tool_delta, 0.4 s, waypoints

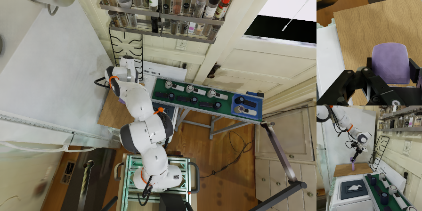R -278 979 370, -26 85 -46, -88 -1 48, 56. Camera 1152, -1 95 31, 100 1 0

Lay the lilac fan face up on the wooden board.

R518500485501456500460
